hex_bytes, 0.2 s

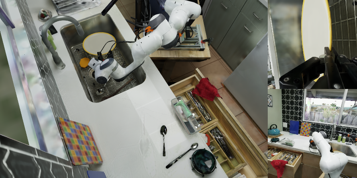R -255 1234 913, -15 42 90, 8 91 -41, 6. Camera 1382, 0 89 45, 100 0 0

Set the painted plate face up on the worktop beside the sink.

800800800800800800FFF
